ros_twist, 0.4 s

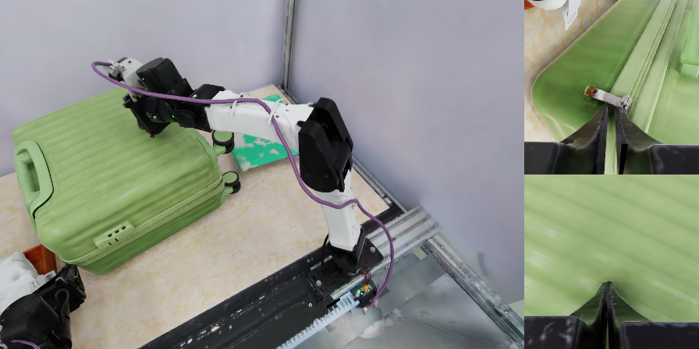R 487 10 269, 77 50 -41, 54 -84 0, 0. L 284 282 114, 91 13 -39, 38 6 92, 7. Camera -114 3 753, 52 -29 -80, -49 -87 0

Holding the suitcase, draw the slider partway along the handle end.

right_twist: {linear: {x: -0.001, y: 0.000, z: 0.000}, angular: {x: 0.00, y: 0.00, z: 0.00}}
right_gripper: {position: 0.000}
left_twist: {linear: {x: 0.011, y: 0.009, z: -0.001}, angular: {x: 0.01, y: 0.00, z: -0.02}}
left_gripper: {position: 0.007}
